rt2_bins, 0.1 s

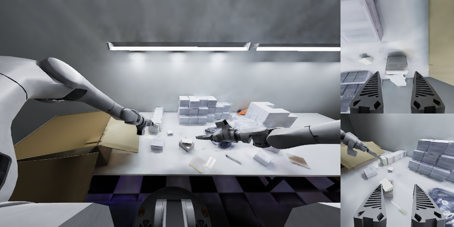R 440 -214 151, 64 54 -54, 64 -77 0, 108. L 597 200 109, 70 -15 -70, 20 98 0, 118. Base. Camera -118 25 654, 86 0 -50, 0 -100 0

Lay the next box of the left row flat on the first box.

0 128 128 128 128 128 128 25 128 127 128 128 128 128 0 128 128 128
